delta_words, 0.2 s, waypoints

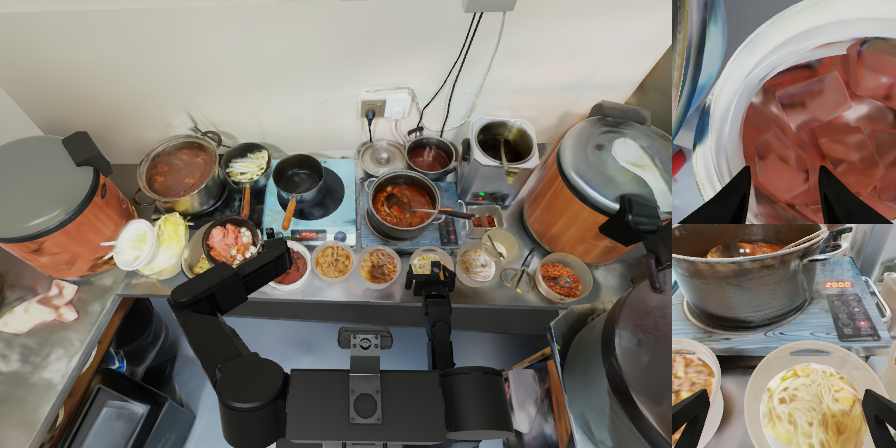R 271 1184 520, 1 39 92, 100 0 -1, 99. L -213 1247 548, -12 99 5, 96 11 25, 43. Camera 1331, -1 87 50, 100 1 0

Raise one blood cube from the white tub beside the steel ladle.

L left 2 down 16 tipnear 1 close 1
